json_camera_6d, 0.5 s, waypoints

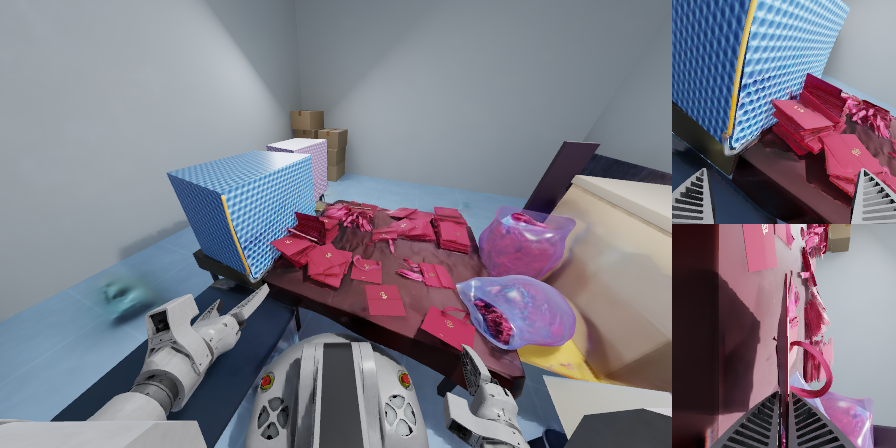R 367 358 531, 27 -28 92, 10 -94 -32, 4. L -244 189 490, -1 -16 99, 94 -33 -4, 119. Base. Camera 661, 2 -85 -53
{"right": {"position": [0.367, 0.358, 0.531], "rotation": [-0.958, -0.175, 0.229, 0.097, -0.944, -0.315], "gripper": 0.004}, "left": {"position": [-0.244, 0.189, 0.490], "rotation": [-0.328, -0.932, -0.152, 0.945, -0.326, -0.042], "gripper": 0.119}, "base": [0.000, 0.000, 0.000]}

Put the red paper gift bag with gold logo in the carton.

{"right": {"position": [0.419, 0.293, 0.431], "rotation": [-0.897, -0.254, 0.363, 0.112, -0.923, -0.368], "gripper": 0.000}, "left": {"position": [-0.244, 0.189, 0.490], "rotation": [-0.328, -0.932, -0.152, 0.945, -0.326, -0.042], "gripper": 0.119}, "base": [0.000, 0.000, 0.000]}
